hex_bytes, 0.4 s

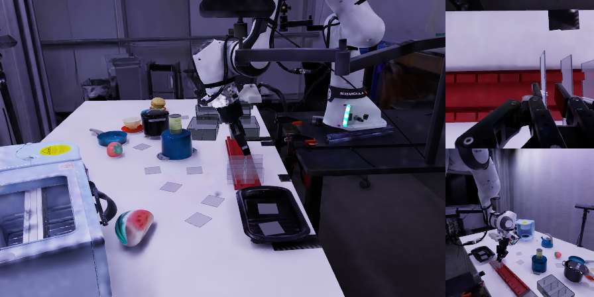R 71 453 1089, 37 93 3, 5 1 -100, 22. Camera 534, 0 38 92, 100 0 0

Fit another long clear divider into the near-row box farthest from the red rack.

7E57F488B800800800C00
